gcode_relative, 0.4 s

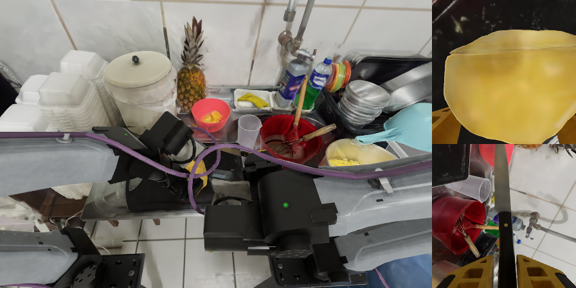R 168 -109 191, 95 -9 -30, 31 24 92, 15. L 210 62 67, 38 -28 -88, -67 -74 -5, 77. Camera -80 7 532, 66 -6 -75, -5 -100 4

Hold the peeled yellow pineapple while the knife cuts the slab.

T1 G91 G1 X0.4 Y-0.1 Z0.0 A0.1 B0.2 C-0.1 S0.0
T2 G91 G1 X0.5 Y-0.2 Z-0.4 A0.1 B-0.1 C-0.1 S60.5
